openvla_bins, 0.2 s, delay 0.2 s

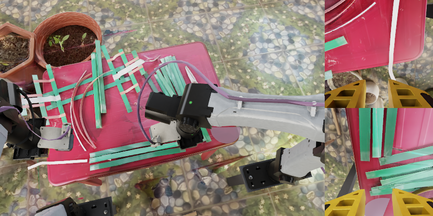R 65 80 666, 1 35 94, -24 -91 35, 24. L -323 106 637, 0 38 92, 6 92 -38, 18. Camera 743, 0 -36 -93

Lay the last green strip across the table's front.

127 128 127 128 128 128 64 128 128 128 128 128 128 54
